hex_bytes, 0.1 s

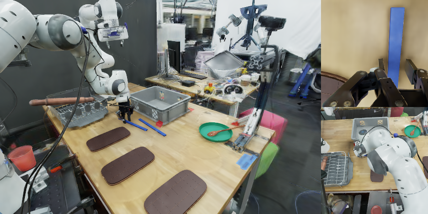R -255 535 932, 0 100 0, 62 0 78, 39. Camera 546, -2 43 90, 100 5 0

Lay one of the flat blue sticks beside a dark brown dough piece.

80080080080080080099A
